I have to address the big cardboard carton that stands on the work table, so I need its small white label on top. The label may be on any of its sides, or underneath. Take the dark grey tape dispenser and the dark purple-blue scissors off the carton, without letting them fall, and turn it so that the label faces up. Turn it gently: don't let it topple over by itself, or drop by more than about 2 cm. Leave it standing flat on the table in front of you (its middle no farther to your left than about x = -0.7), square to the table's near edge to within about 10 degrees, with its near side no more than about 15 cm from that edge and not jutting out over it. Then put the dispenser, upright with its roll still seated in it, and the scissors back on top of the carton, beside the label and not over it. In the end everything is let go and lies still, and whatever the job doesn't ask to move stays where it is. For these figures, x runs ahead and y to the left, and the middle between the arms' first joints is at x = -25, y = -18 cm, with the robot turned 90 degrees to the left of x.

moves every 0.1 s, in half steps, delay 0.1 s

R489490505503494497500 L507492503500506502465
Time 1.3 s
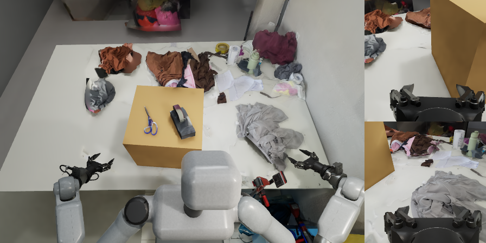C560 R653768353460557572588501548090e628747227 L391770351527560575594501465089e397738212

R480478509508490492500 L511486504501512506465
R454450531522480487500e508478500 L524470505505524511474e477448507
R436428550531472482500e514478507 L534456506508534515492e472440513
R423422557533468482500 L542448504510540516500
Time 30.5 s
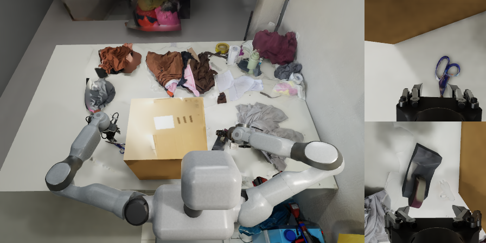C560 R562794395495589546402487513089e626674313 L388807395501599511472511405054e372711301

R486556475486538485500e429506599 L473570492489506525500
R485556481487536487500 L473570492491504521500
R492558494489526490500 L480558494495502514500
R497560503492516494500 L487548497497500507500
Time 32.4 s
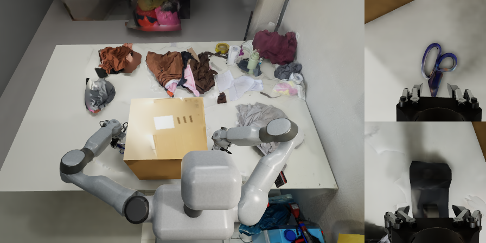C560 R564824396519592533412501547089e607686343 L380833394483598505466499406054e377714315

R508530508 L498516500
R506528507 L498518499
R506526507 L500518498
R505518503 L500514498
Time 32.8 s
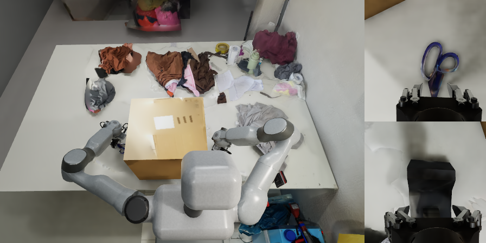C560 R565830398519592533412501547089e606690346 L380836395483598505466499406054e378715316

R504512501 L500510500
R502506500 L502506500
R500504500 L503506495
L503504495
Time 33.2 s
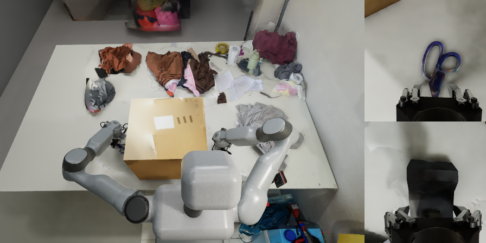C560 R566832398519592533412501547089e605691347 L379837395482598505466499406054e378716317

L503504495
L503506495
L503506495
L503504493
L503504493
R500500500500500500460 L503504493498500500460
R500500500500500500460 L503502493498500500460
R504500499500500500460 L503504493498500499460
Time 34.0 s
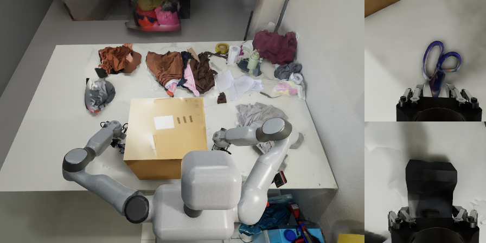C560 R565832398519592533412501547081e605691347 L379837395482598505466499406035e378716317

R502500500500500500460 L501504494498500499474
R502500500500500500460 L501504494500500500474
L501504494500500500474
L503504493
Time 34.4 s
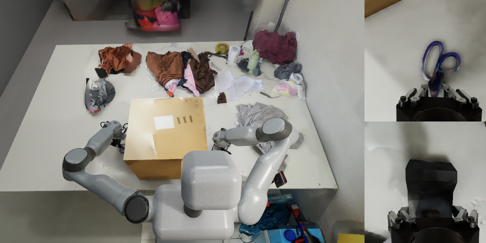C560 R565832398519592533412501547081e605691347 L379837395482598505466499406027e378716317

L501504494
R502490500 L501492494
R502482500 L501482494
R500460502 L502462500
